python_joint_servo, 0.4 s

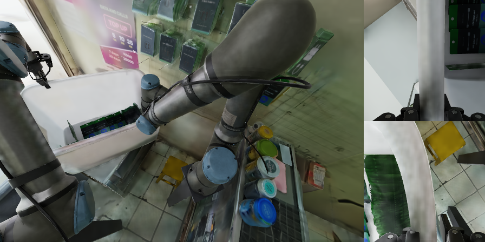R joints -50 -103 -136 -29 91 120, 390 -146 -12, 0 0 -100, -98 -18 0, 25. L joints -76 -144 -62 -64 91 93, 808 367 -5, 0 0 -100, -98 -19 0, 26. Camera -59 -40 663, 49 -36 -80, -37 -91 19
right.servo_j([-0.870, -1.798, -2.378, -0.507, 1.587, 2.092])
right.gripper.move(0.025)
left.servo_j([-1.334, -2.506, -1.075, -1.114, 1.592, 1.619])
left.gripper.move(0.026)

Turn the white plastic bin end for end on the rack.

right.servo_j([-0.843, -1.785, -2.399, -0.499, 1.586, 2.144])
right.gripper.move(0.000)
left.servo_j([-1.344, -2.518, -1.052, -1.125, 1.592, 1.638])
left.gripper.move(0.000)
